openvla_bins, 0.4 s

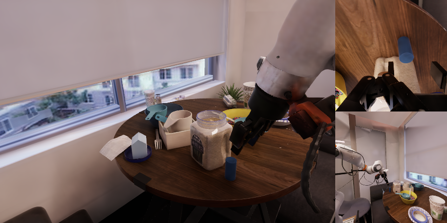R 186 83 485, -15 77 63, -81 27 -52, 56. Camera 393, -7 -92 -38

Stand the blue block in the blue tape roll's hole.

127 129 127 128 128 128 164
